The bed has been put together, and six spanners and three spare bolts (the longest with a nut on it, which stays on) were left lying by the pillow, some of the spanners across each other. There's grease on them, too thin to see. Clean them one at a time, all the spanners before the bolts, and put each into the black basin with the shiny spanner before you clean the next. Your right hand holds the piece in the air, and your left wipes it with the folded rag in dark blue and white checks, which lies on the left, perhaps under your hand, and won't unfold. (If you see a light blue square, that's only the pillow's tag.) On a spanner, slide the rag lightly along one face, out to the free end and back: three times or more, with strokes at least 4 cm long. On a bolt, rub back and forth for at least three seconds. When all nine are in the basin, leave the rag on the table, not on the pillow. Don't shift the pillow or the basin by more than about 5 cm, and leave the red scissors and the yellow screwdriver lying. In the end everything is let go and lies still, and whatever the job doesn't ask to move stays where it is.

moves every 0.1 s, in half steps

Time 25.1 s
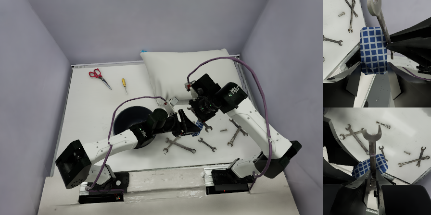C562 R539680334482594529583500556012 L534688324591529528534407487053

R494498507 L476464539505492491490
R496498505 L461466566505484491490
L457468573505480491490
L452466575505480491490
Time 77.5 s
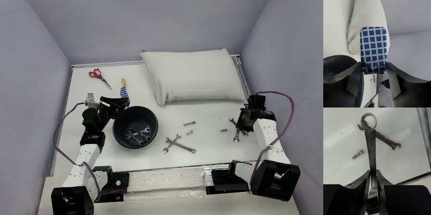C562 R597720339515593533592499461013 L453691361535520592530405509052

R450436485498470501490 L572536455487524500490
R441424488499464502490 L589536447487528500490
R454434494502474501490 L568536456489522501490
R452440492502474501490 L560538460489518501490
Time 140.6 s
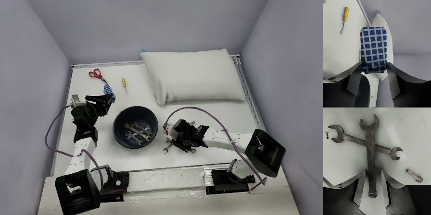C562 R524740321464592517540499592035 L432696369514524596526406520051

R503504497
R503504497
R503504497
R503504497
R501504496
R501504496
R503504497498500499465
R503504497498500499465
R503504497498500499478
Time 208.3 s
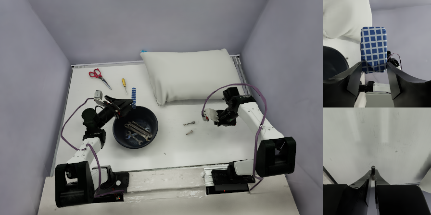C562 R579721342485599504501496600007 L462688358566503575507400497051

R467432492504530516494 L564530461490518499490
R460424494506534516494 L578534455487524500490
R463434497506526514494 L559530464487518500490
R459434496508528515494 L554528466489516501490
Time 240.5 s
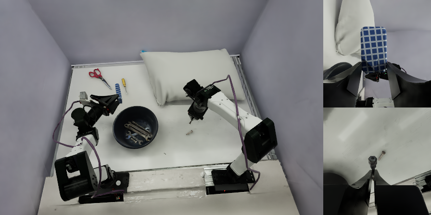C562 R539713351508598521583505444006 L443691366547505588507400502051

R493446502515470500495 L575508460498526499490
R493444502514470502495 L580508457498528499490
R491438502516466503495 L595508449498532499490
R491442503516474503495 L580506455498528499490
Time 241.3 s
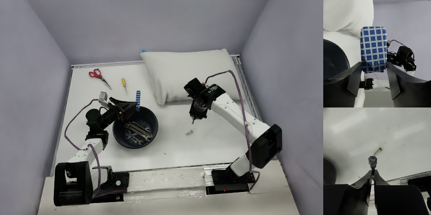C562 R539704348503596528596505471006 L468691355570505571507400500051

R492442500515472505495 L568510462498522501490
R490442499515470505495 L570510461498522501490
R489438497515466505495 L582510456498526501490
R486442498515472505495 L568510462498522501490
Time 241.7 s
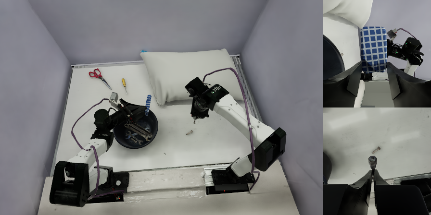C562 R539700347500595531599505484006 L480691350579505561507400500051

R487442496515472507495 L565510465498520501490
R487442496515470507495 L569510466498520501490
R487440494515466507495 L582506462500524500490
R484444497512472508495 L568500468502520501490
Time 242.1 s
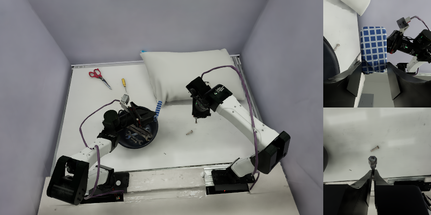C562 R539696345498594534600503497006 L490694344586508551508400503051

R483442495512470508495 L566490474504520499490
R481442492512468508495 L570480475507520498490
R483440488512464508495 L584476471509524497490
R484444491512470510495 L571476473509522497490
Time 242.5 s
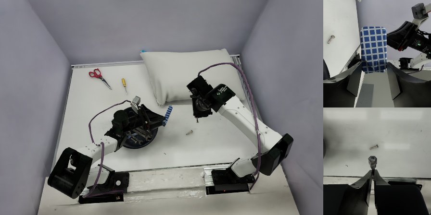C562 R539692344495593536600502509006 L500696340590510542509400503051

R484442491514470510495 L568474475510520495490
R482442490514468508495 L572470476510522495490
R481438488514464508495 L586468470508526494490
R481444492512470510495 L571470473508522494490
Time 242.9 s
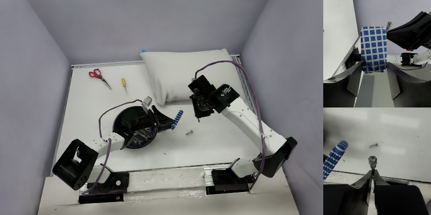C562 R538687342490592538597500525006 L512695335595510529510400502051

R484444491512470510495 L568468475508520494490
R484446491512472510495 L563466477506518493490
R482446490512470510495 L567464478506520493490
R482446490511472512495 L563466477506520495490
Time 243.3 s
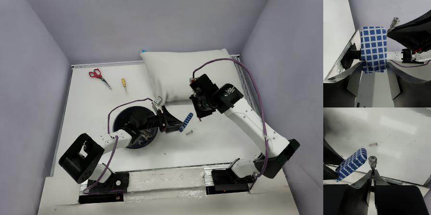C562 R538683341486591538593499536006 L521693332597508521509400499051

R481452492511476512495 L547472483504516495490
R481452492509478511495 L538476484503514497490
R481454492509478511495 L534480483501512498490
R481452492511478512495 L533480481501512498490
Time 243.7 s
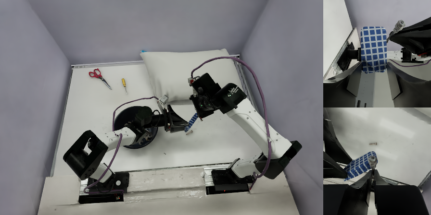C562 R538680340484591538590498543006 L526691331598507517508400498051

R481456494509480511495 L530480482501512498490
R481458492509480511495 L528484483501512498490
R483456495509482511495 L526486485501512498490
R483458495509482511495 L526486483501512498490
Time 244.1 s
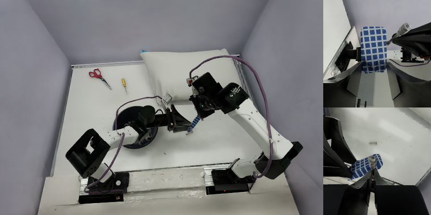C562 R538678339481591538586496550006 L529690330599507514508400497051

R483462495509484513495 L522484482501512498490
R482466497509488513495 L518484482501510498490
R482470497507492512495 L513486485501510498490
R482470499506494514495 L511488485501508498490
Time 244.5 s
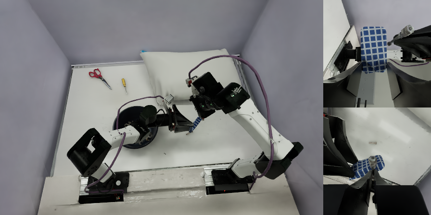C562 R538677338481591538584496553006 L531690330599507513507400497051

R482470499508494515495 L510488486498508499490
R481468501508494515495 L510488486501508498490
R483472501509496513495 L508488488501508498490
R486478504507498511495 L505494491
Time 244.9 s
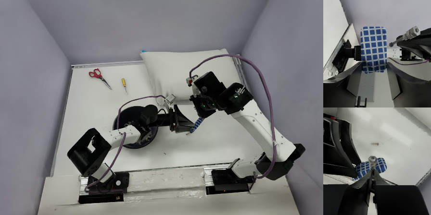C562 R537674338476589539583498555006 L532688329599506510507400496051

R491490503505498506495 L502498494
R492498506
R494500507
R496500505
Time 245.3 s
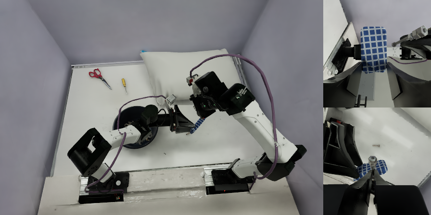C562 R536673338474588540583499556006 L532688328599506508507400496051

R499502504
R499502504
R499504502
R499504502
R499504502
R499504502
R499504502
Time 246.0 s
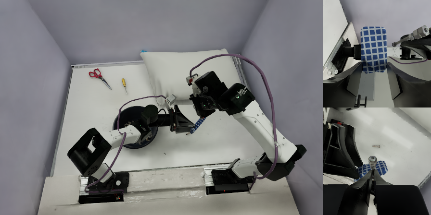C562 R536673338474588540583499556006 L532688328599506508506400496051

hold
hold
hold
hold
L499484502
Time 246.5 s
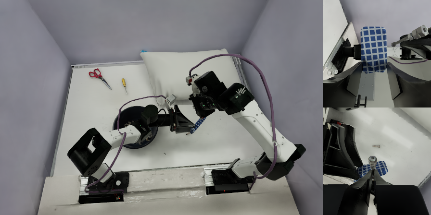C562 R536673338474588540583499556006 L532688328599506508506400496051

L499468502
L512452514
L522438525
L528448531
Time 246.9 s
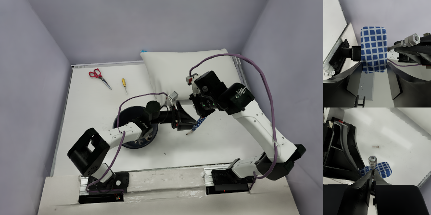C562 R536673339475587542583497556006 L534685331599509508509400499051

R501504496 L533462537
R498508493493500502495 L512468516506498493490
R497508491493500502495 L490468493509498492490
R497508491493500502495 L469466470509498490490
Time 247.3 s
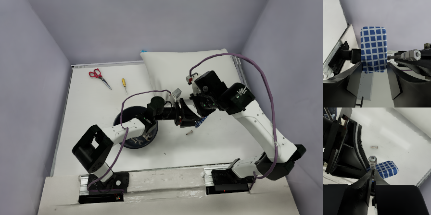C562 R536672339474587542583497556006 L537684333599511508511401501051

R498508493495502503495 L456466458509498490490
R501508496 L450466450509500490490
R506508500 L451466448509500490490
R508506500 L453466448509500490490
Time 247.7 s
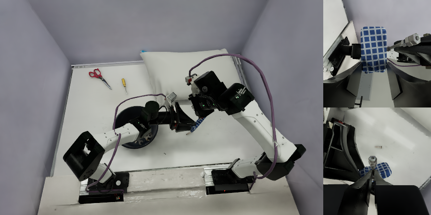C562 R534673338471587540583502556006 L531684328599512509512401502051

R512504502 L453466448512500489490
R512502502 L476466474512502489490
R512502502 L501468498512502489490
R510500501 L521468521512502489490
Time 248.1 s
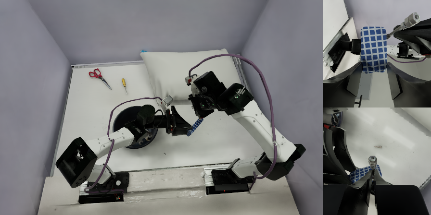C562 R535674338473588540583500555006 L528684324599513509512401503051

R508498500 L533466535512502487490
R502496499 L537464543512500487490
R499496496 L537462543514500488490
R497496495 L535460542515500486490
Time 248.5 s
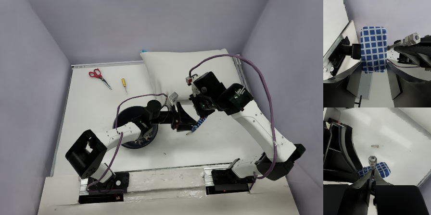C562 R536674339476588541584497555006 L534685330599513508513401503051

R495496494 L535458542515500486490
R495496496 L513458519515498486490
R493498496 L489458495514498488490
R494498498 L468458474514498488490
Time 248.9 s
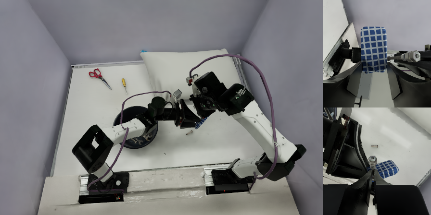C562 R537673338476588542583497555006 L538686333599513507513401503051

R494498498 L455458463514498488490
L449458453512498487490
R503498505 L447458453512498487490
R505498506 L449460453512498487490
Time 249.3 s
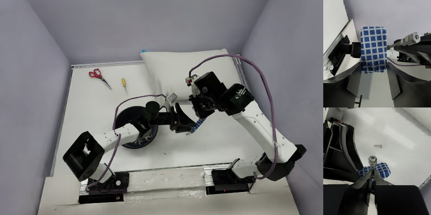C562 R535673337472588539583501556006 L532685327599513508513401503051

R507498506 L451462454514498488490
R507500506 L477464480514500488490
R507500504 L500466506512500487490
R507500504 L521468527512500487490
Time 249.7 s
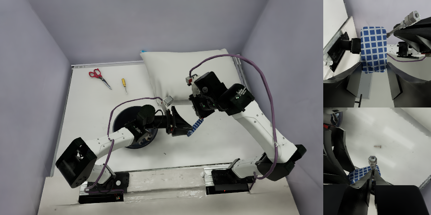C562 R535673338473587540583500556006 L528684324599512508512401502051

R506500502 L533468537512500487490
R500500500 L537468543514500489490
R496500499 L537466545514498489490
R494500498 L537464545514498489490
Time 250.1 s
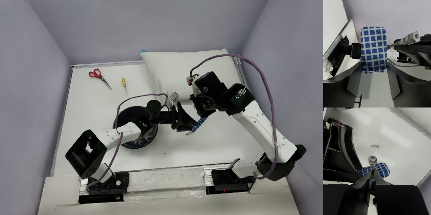C562 R537673338476588542584497554006 L534685329599512507512401502051

R492500498 L537462545512498487490
R490500497 L513462521512498487490
R490500497 L489462497512496487490
R490500497 L468460476514496488490
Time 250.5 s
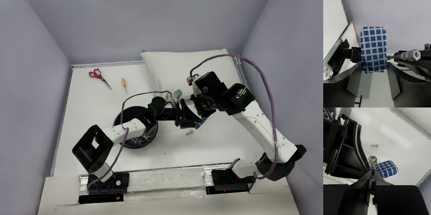C562 R537673338475588541583498555006 L537685332599512506512401502051

R490500499 L455460463514496488490
R495500503 L448460457514496488490
R499500504 L449462455512498487490
R503502505 L451464454512498487490
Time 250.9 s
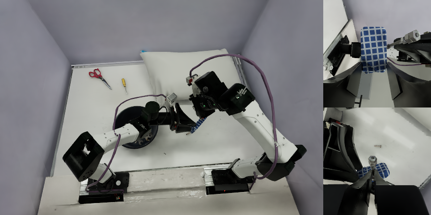C562 R535673337472588539583501556006 L531684327599512508512401502051

R503502505 L451466456512498489490
R505502504 L475468480512500489490
R505502504 L500470506512500489490
R505502504 L521470527512500489490
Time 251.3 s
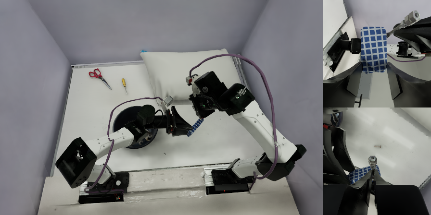C562 R535673338473587540583500556006 L528684324599512508512401502051

R505502504 L533470537512500489490
L538468541512500489490
R497500497 L538466541512500487490
R497500497 L535464542512500487490
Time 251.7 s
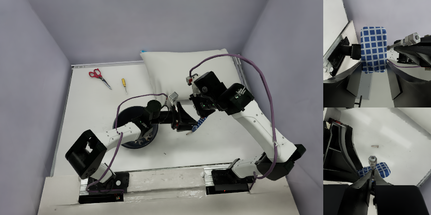C562 R536673339476588541584497555006 L534685330599512508512401503051

R495500496 L535462542514500488490
R495500496 L511462518514500488490
R495500496 L488460492514500488490
R495500496 L467458471512500487490
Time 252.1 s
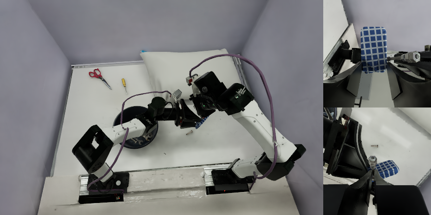C562 R536673338475588541583498556006 L538685333599513508513401503051

R494500498 L456458458512500487490
L448458451514500488490
R503500503 L449460449514500488490
R505500504 L450462451514500488490
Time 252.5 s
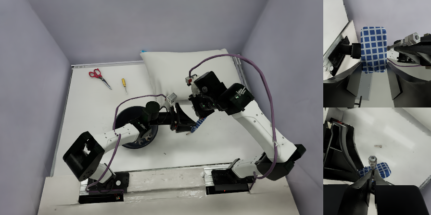C562 R535673338472588539583501556006 L532685328599513509512401503051

R507500504 L450464450512502487490
R508500502 L474466475512502487490
R508502502 L498468499512502489490
R508502500 L521470521512502489490
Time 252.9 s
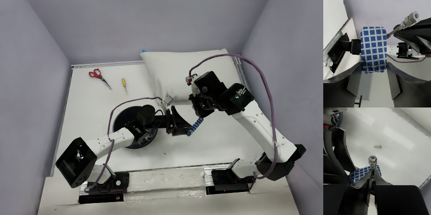C562 R535673338473587541583500555006 L528684324599512509512401502051

R508502500 L531468535512502489490
R503500497 L537468543512502489490
R499500496 L537466543512502487490
R497500495 L527480529514502488490
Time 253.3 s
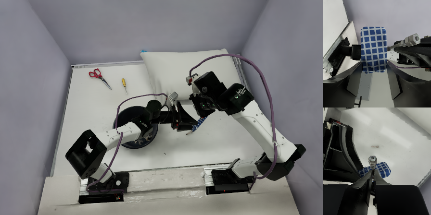C562 R536673339475588542584497555006 L535685330599513509512401503051

R495500494 L517490520514502488490
R495498496 L507498511514502488490
R497498497 L505502506512502489490
L499506502509502492490
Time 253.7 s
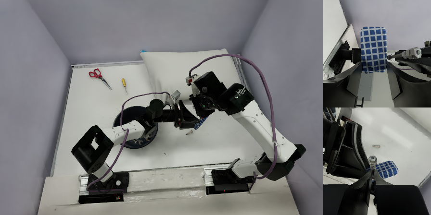C562 R536673338474588540583499556006 L537686332599509509509400499051

L494510498506500493490
L490514493506500495490
L488522492
L488528490
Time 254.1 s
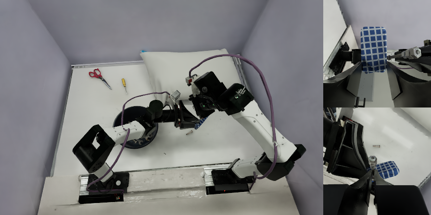C562 R536673338474588540583499556006 L537686332599507509507400497051

L488532490
L488530492
L489526495
L491518495
